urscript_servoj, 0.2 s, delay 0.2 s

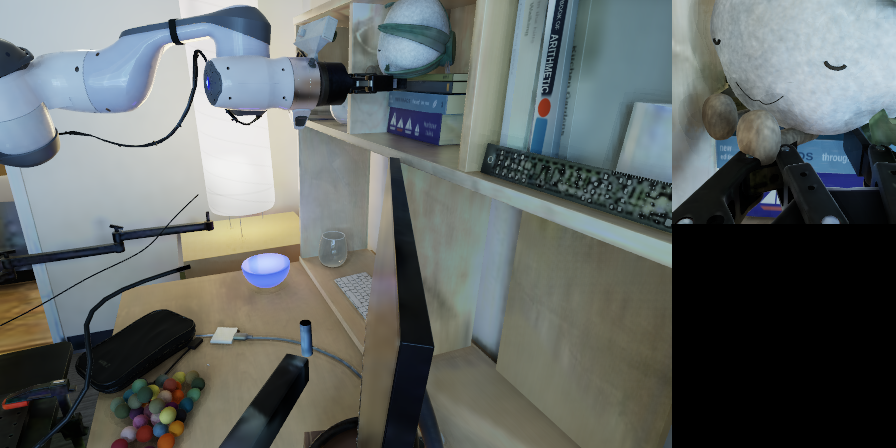R joints 63 65 -87 -84 153 160 88, 861 62 594, 100 0 0, 0 -100 2, 40. Camera 411 -650 611, 39 85 -35, 91 -42 0
servoj([1.0987, 1.1272, -1.5220, -1.4706, 2.6698, 2.7855, 1.5391])
rq_move(141)

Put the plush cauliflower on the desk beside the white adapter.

servoj([1.1198, 1.1205, -1.5231, -1.5061, 2.6866, 2.7564, 1.5315])
rq_move(140)
